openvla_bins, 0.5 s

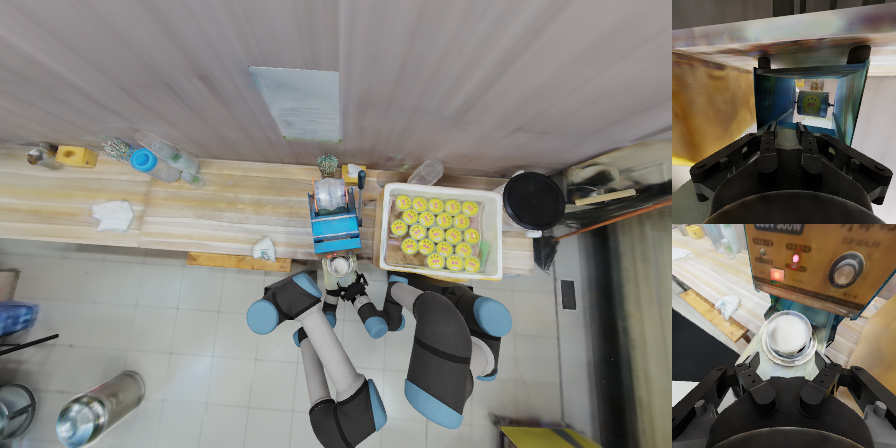R 51 256 1002, -36 -45 82, 84 -54 7, 85. L 21 229 1134, 25 -97 9, -97 -24 5, 30. Camera 1280, -1 -15 -99

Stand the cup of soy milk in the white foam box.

122 117 144 128 128 128 254 128 128 128 128 128 128 90
